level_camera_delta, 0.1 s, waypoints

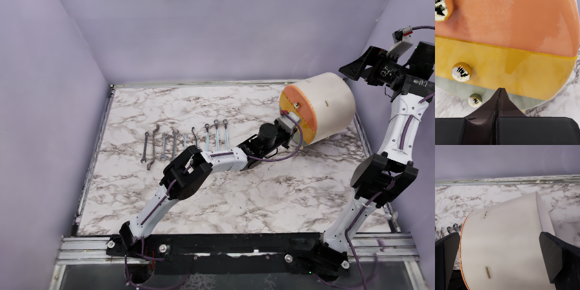R 423 612 652, -41 29 87, 86 44 26, 91. L 268 819 568, 79 5 61, 61 -1 -79, 0. Camera 954, -2 85 52, 100 3 0

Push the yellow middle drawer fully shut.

R500500500500500500499 L511498505500501499501
